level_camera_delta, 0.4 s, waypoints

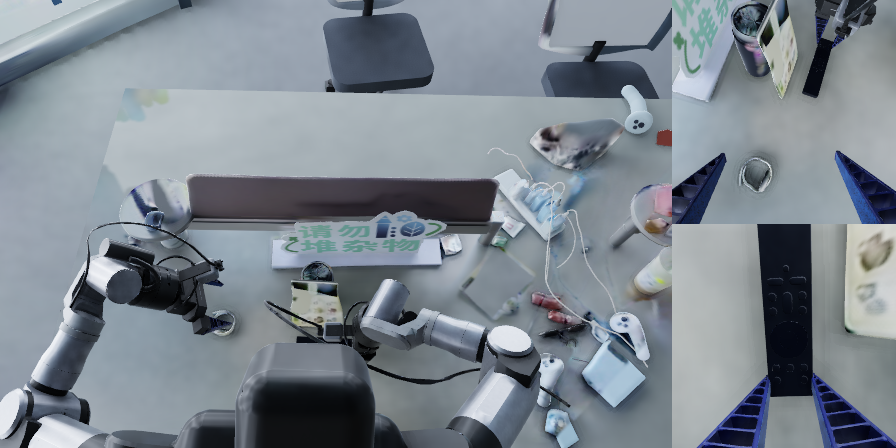R 84 1259 353, -22 98 1, 3 0 100, 38. L -232 1075 399, 65 75 13, 30 -10 -95, 102. Camera 1301, 2 87 49, 100 -2 0

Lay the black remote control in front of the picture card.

R486507508500501499462 L500500500500500500501
